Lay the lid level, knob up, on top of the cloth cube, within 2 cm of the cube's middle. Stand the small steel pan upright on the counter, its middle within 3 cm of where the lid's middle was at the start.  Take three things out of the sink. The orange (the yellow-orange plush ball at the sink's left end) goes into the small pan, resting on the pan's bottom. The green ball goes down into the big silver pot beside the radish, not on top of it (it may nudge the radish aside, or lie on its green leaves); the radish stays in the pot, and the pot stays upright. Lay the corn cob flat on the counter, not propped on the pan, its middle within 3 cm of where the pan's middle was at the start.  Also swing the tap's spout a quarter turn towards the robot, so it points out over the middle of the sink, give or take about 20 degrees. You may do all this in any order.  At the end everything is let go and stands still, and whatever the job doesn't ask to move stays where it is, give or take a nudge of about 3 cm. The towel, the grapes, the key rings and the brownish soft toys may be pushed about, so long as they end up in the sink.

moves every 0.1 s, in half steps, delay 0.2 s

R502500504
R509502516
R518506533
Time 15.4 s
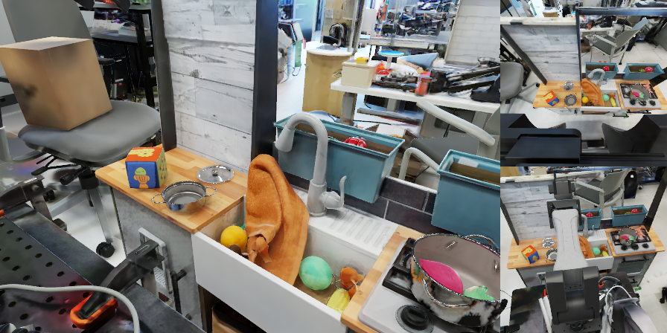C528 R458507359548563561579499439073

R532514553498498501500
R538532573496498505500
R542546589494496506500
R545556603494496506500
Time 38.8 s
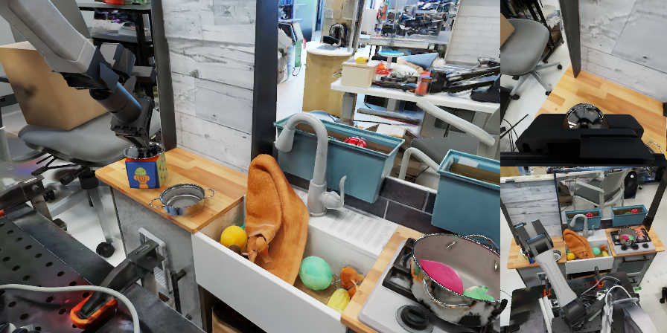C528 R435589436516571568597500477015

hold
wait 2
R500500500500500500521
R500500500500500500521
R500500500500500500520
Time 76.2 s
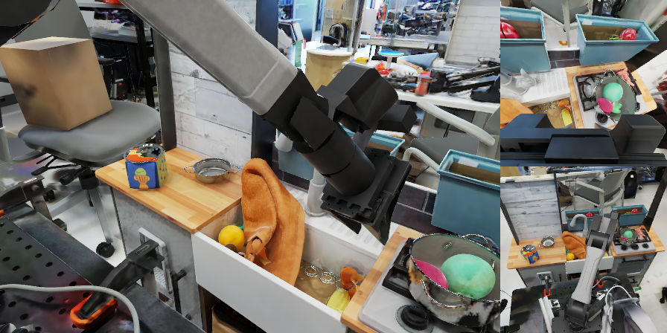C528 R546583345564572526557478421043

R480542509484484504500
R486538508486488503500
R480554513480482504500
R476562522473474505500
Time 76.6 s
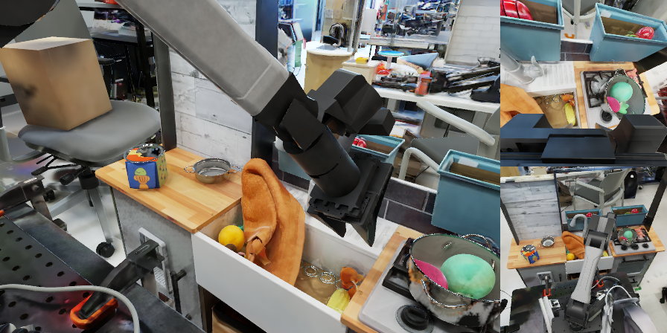C528 R542586347560575526564474428045

R484566529471468505500
R499556532473466501500
R519532531478472494500
R531514524485478490500
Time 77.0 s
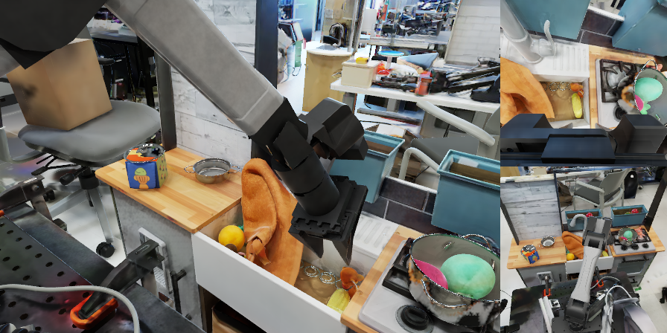C528 R534599349550584522575471441045

R536506519492484489500
R532506517492488490500
R525508516493490492500
R522508515496492493500
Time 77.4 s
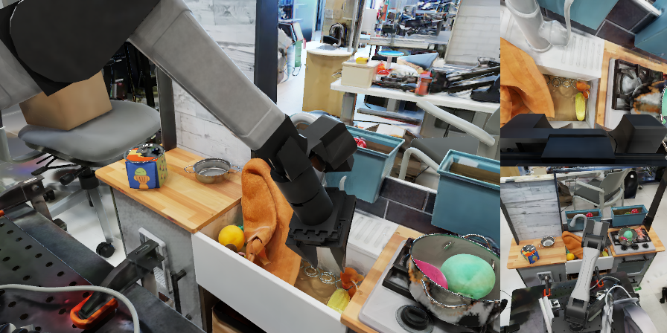C528 R534604351547586521581468451045

R521508518496492493500
R522504520496492493500
R524498519498492492500
R521492518500494491500
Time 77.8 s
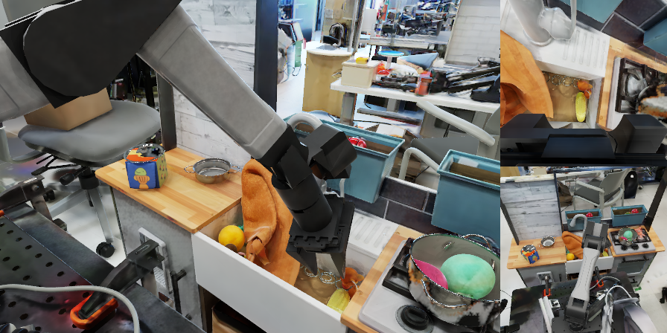C528 R534608350546586520582466454045

R526488518501496490500
R528486519503496489500
R528486519503498489500
R527486520503498489500
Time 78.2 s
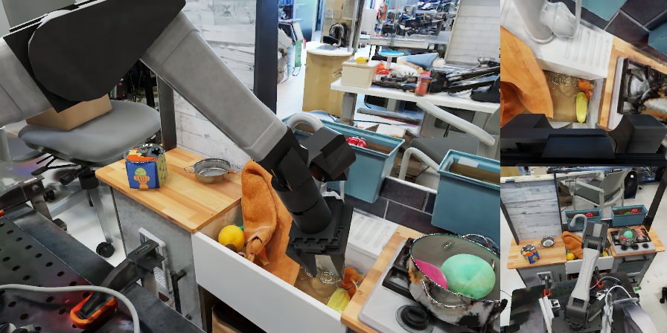C528 R534609351546587519583466456045

R527486520503498489500
R527486520501498490500
R526488518502498492500
R527486520502498492500
R518490515502498492500
R509496509
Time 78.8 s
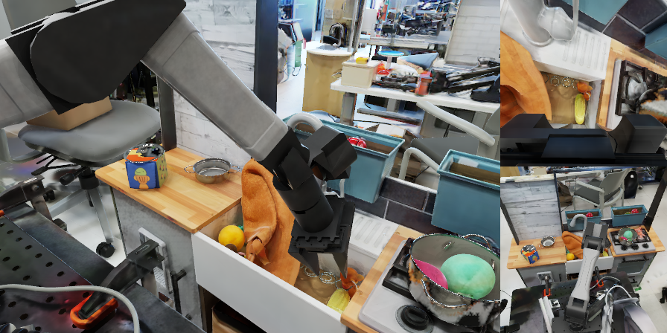C528 R535608351547586519583465456045

hold
hold
hold
hold
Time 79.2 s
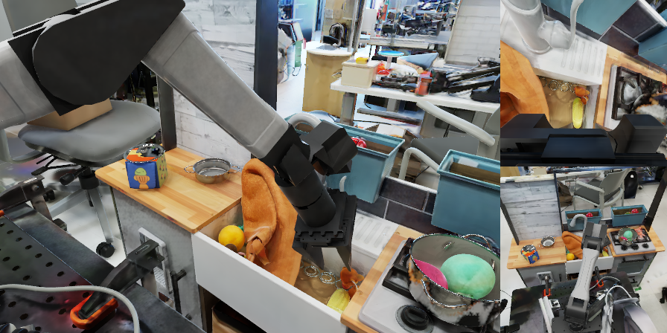C528 R537607353550584521582463456045

hold
hold
hold
hold
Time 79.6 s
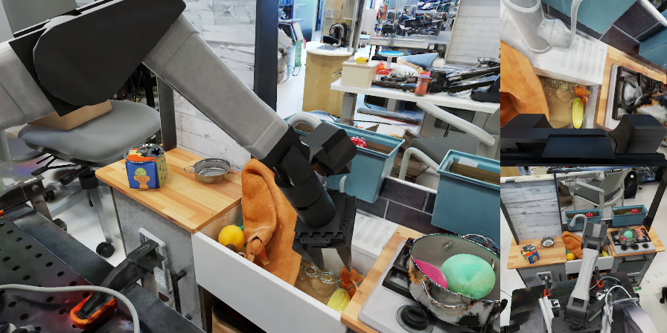C528 R537607353550584521582462457045

R504514495
R510526492499502503500
R515554494500504504500
R517570498502506504500
R511558496502506504500
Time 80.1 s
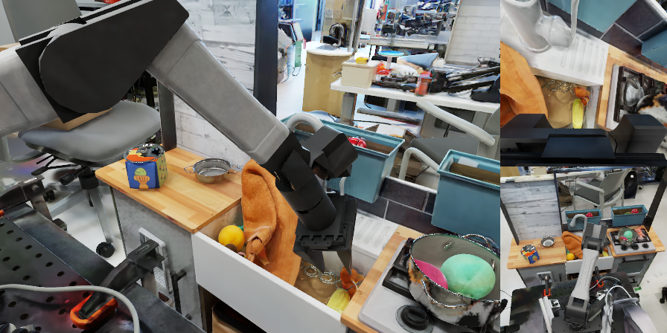C528 R538609354550584521582462457045

R505554493501506506500
R509544495502506504500
R514524497504506500500
R508524493504506503500
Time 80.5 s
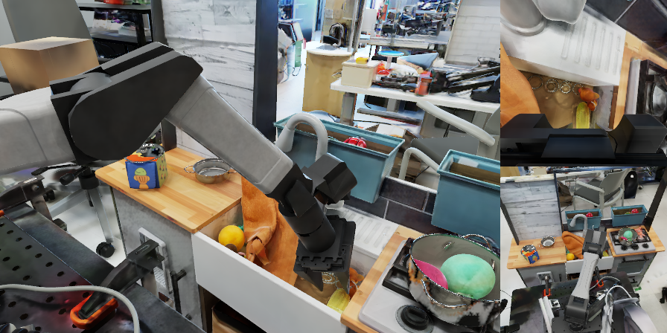C528 R539622354548585520582463457045

R507526492502506504500
R507520492502506504500
R502522492502506504500
R502520492504506503500
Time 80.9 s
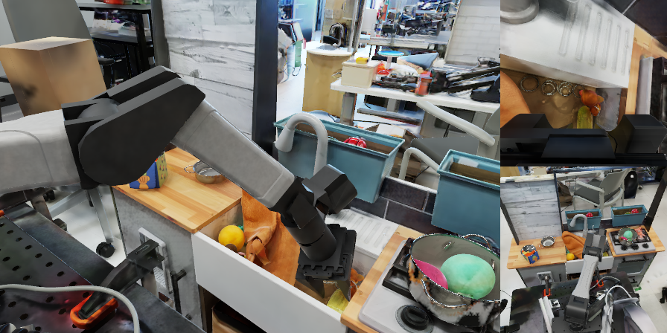C528 R540627355548585520582463457045

R505516493504506503500
R506514494504506503500
R506508494503506501500
R502508492502506504500
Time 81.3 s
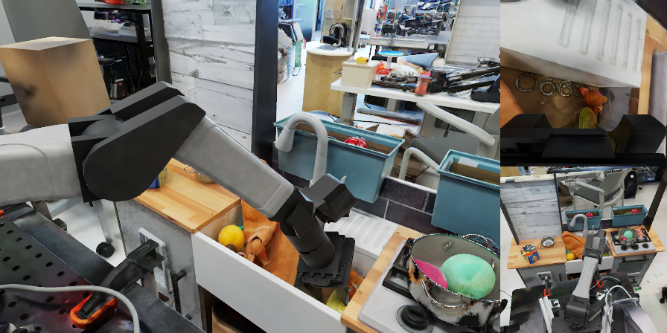C528 R540630354548585520582464457045

R499508489502506504500
R504504491503506501500
R508502493504506500500
R508502493504506498500
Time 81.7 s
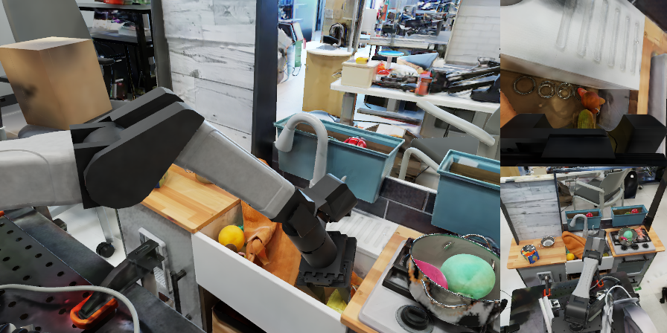C528 R541630355549585520582463456045

R508502493504506498500
R505502493504506500500
R502502492503506501500
R501502490504506503500
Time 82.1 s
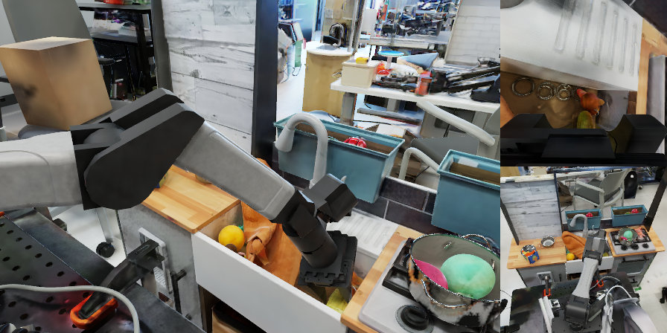C528 R542630355550584521582462456045

R501502490
R501502493
hold
hold
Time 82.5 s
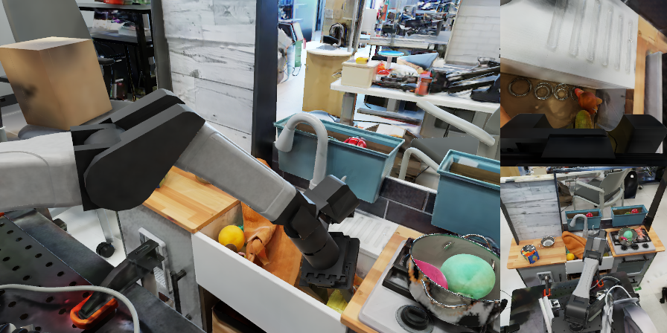C528 R542630355550584520581463454045

R499502498500500500460
R499502498500500500460
R499502498498500501470
R496502502498498501474
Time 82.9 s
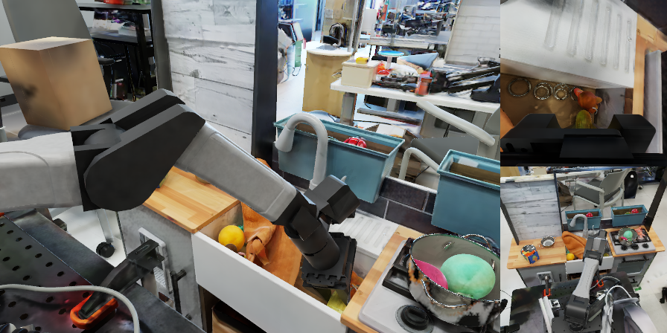C528 R542631354550584520580463453029

R497500504500498500474
R497502504500498500474
R514458513502498495490
R529416520505498488490
R520406516504498491490
R512396514503498494490
R516364516504498491490
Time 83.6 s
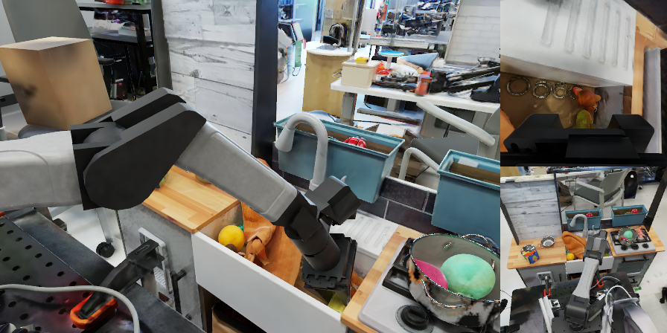C528 R542630353550585520580464453027

R511342512503498489490
R500334509502500492490
R490336503499500494490
R471354518502502492490
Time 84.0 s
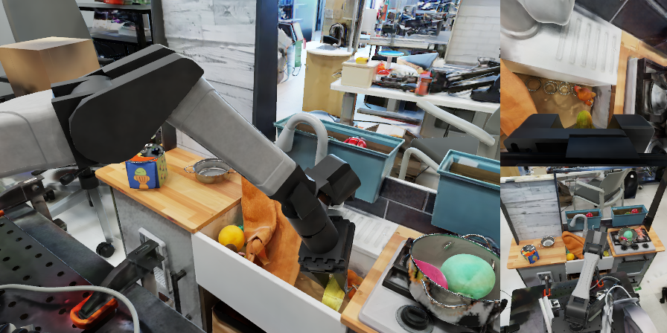C528 R539618354548585522582465454026

R454368537505504488490
R442392552507508487490
R435408565508508486490
R435418565509512488490
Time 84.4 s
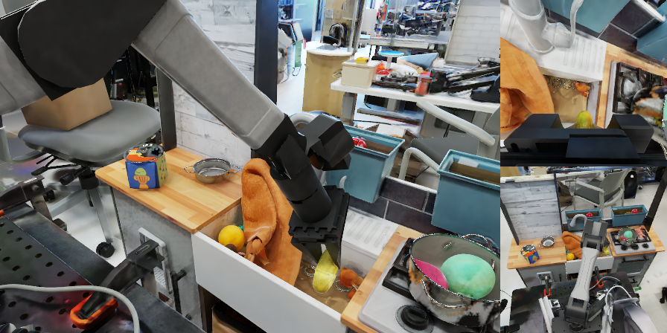C528 R534604352548586520581466453026

R461428542508512489490
R468430538509514488490
R462428543511514487490
R451426547511516487490
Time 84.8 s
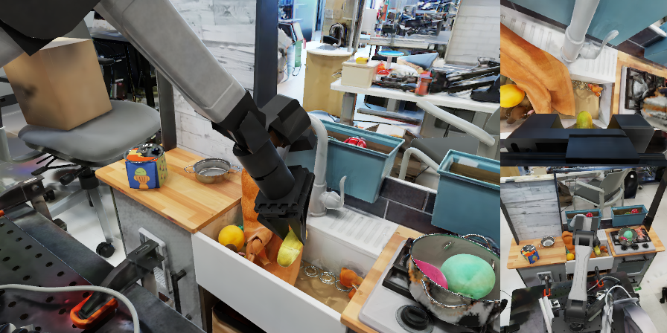C528 R520600362549585520580466451026

R464428547511512487490
R461430553511510487490
R456434554511512487490
R447434554511516487490
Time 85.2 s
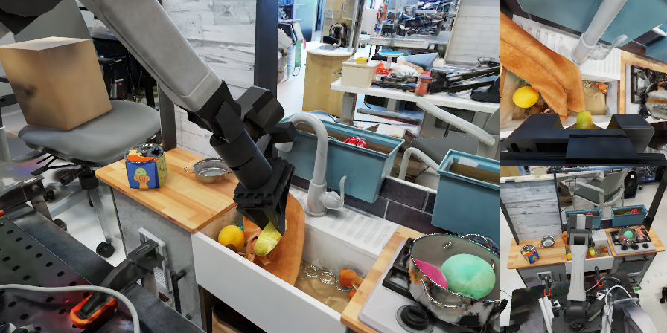C528 R512598366550585518577466447026

R464436547511512487490
R460438547512512489490
R454440546510514490490
R445442549509516491490
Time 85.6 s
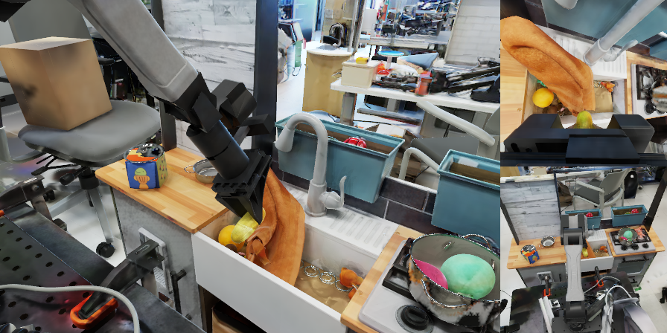C528 R501597373552584517575465443026

R457442542509512491490
R456454549509512491490
R457466551509514491490
R455474554507516492490
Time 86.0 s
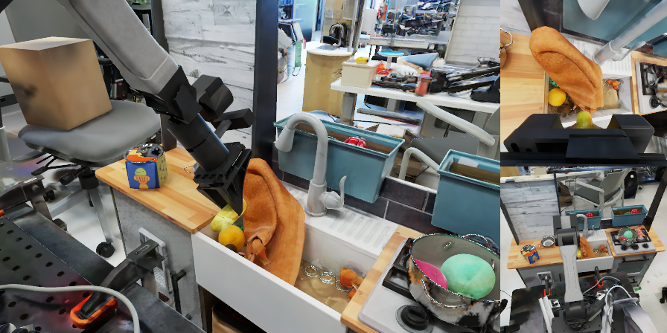C528 R492596379553584515572465440026

R449476569509514491490
R446482577510514490490
R441492571510516492490
R460496544506514494490
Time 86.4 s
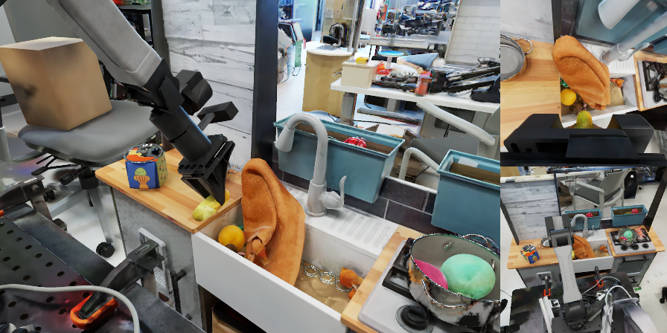C528 R484595386555583513568464436026

R464494547508514493490
R462490555508514493490
R462488560509516491490
R461488558510512492490
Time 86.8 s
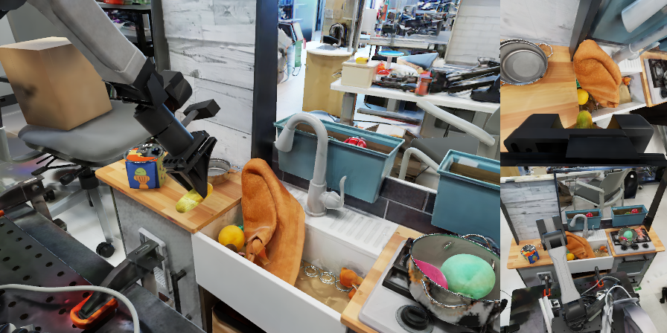C528 R475597393556582511565465433026

R467490552508510493490
R478490544508508493490
R485490540508508493490
R486490533506506494490
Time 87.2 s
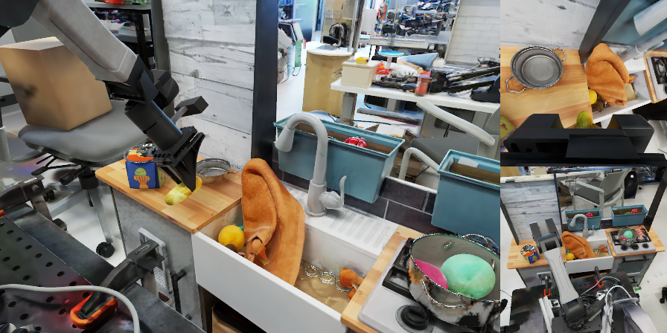C528 R468597401558581509561465429026

R485490531504504495490
R486490528504502495490
R488490527504502495490
R492488523
